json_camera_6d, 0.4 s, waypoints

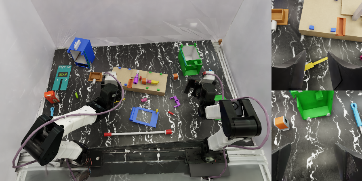R 337 -31 1047, 4 -66 75, 100 9 2, 89. L -117 -3 992, 7 -55 83, 100 4 -5, 41. Camera 967, -3 -51 -86
{"right": {"position": [0.337, -0.031, 1.047], "rotation": [0.082, -0.749, -0.658, 0.996, 0.091, 0.021], "gripper": 0.089}, "left": {"position": [-0.117, -0.003, 0.992], "rotation": [0.002, -0.835, -0.550, 0.998, 0.039, -0.054], "gripper": 0.041}}

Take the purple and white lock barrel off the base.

{"right": {"position": [0.337, -0.032, 1.047], "rotation": [0.082, -0.748, -0.658, 0.996, 0.091, 0.021], "gripper": 0.089}, "left": {"position": [-0.052, -0.028, 0.977], "rotation": [-0.011, -0.766, -0.643, 0.991, 0.078, -0.109], "gripper": 0.042}}
